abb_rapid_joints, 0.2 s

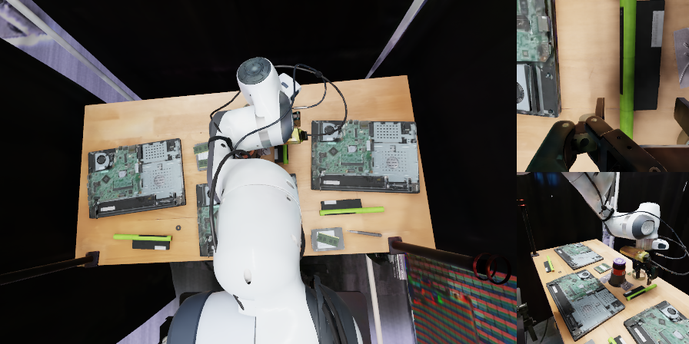R joints 14 44 -5 -87 -7 131 8, 700 83 71, 1 -17 -99, -11 98 -17, 69. Camera 424 58 861, 16 10 -98, 13 -99 -8
MoveAbsJ [13.8,44.2,-5.5,-87.2,-7.3,131.0,7.5], vmax, fine, tool0;
g_MoveTo 69.1;

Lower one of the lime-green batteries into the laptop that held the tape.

MoveAbsJ [13.5,42.8,-5.0,-89.8,-7.8,132.9,5.5], vmax, fine, tool0;
g_MoveTo 68.7;
